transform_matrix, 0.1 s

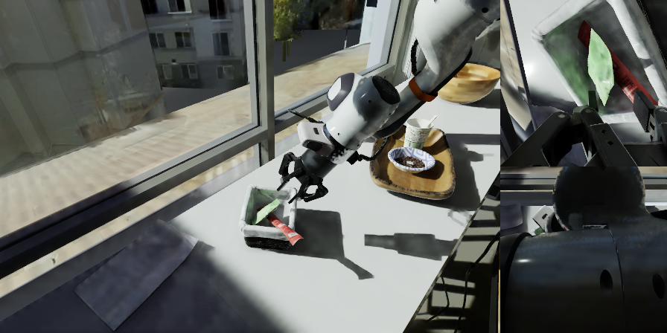R 602 38 151, 51 18 -84, -86 15 -49, 40. Camera 320 559 641, 50 -66 -56, -82 -57 -5
matrix: -0.032 -0.858 0.513 0.602 -0.972 0.147 0.185 0.038 -0.234 -0.492 -0.838 0.151; gripper: 0.040

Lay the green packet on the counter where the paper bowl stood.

matrix: -0.037 -0.853 0.520 0.628 -0.971 0.153 0.182 0.045 -0.235 -0.498 -0.834 0.116
